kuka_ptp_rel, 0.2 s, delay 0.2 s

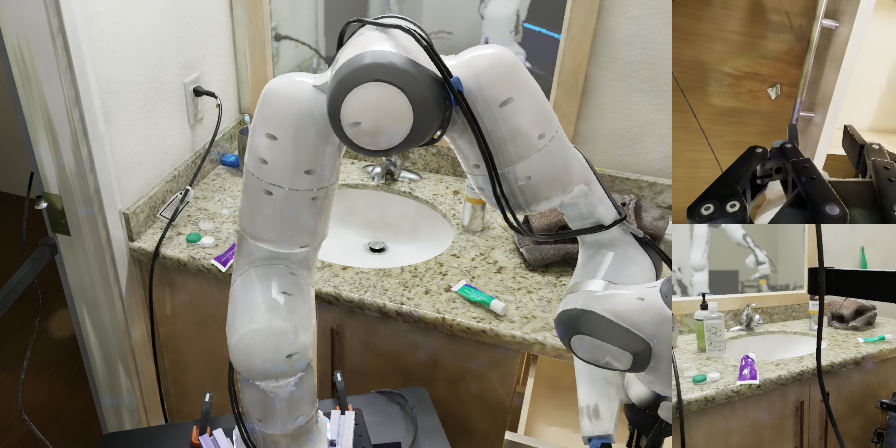R joints -98 10 -11 -139 25 151 -20, -155 -488 39, 14 -14 -98, 91 -37 18, 44. Camera -699 57 845, 83 -17 -54, -20 -98 0

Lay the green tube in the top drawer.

PTP_REL {A1 0.04, A2 0.08, A3 -0.07, A4 0.14, A5 -0.18, A6 -0.30, A7 0.22}
